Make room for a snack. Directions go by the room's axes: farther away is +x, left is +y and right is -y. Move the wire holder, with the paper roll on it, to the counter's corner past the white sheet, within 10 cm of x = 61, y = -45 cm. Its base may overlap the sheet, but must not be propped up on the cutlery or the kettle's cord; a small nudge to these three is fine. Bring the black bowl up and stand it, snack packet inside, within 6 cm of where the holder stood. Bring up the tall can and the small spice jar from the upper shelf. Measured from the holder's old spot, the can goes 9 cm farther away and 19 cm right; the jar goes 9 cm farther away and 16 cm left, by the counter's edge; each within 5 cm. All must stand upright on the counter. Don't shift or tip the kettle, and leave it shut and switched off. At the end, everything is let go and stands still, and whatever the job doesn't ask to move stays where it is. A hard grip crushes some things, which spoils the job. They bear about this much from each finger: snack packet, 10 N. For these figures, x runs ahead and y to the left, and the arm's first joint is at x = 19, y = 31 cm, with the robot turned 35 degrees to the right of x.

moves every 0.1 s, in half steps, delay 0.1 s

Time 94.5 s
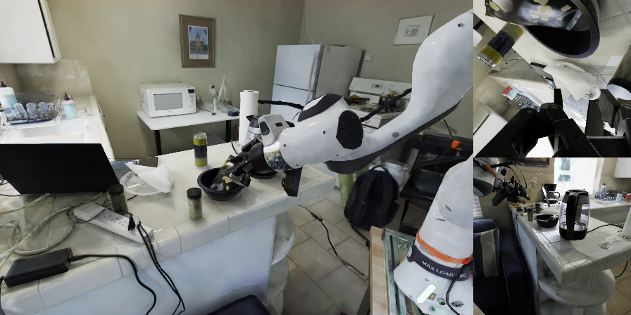C525 R496577397441554559470554421044e637493352

R499500494
hold
hold
hold
hold
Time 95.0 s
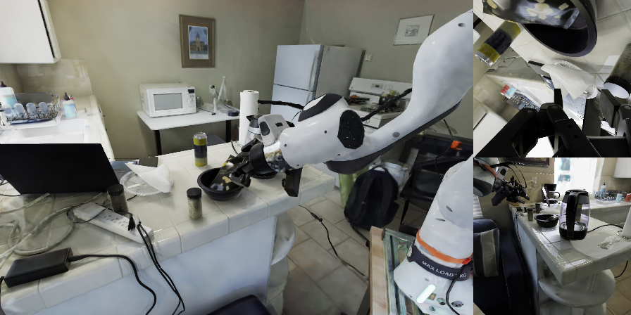C525 R495577396440555559471554421044e637493352

hold
hold
hold
hold
hold
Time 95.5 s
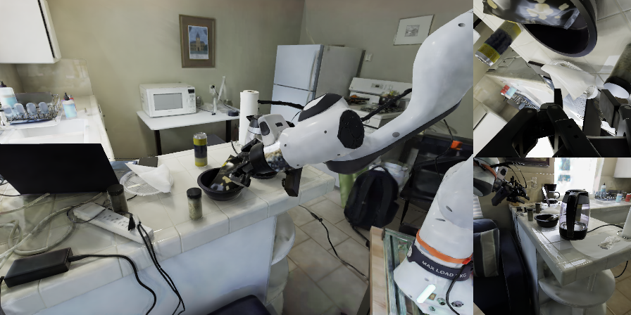C525 R495577396440555559471554421044e637493352

hold
hold
hold
hold
hold
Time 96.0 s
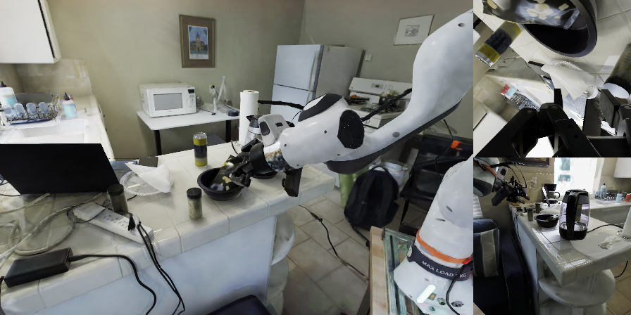C525 R495577396440555559471554421044e637493352

done
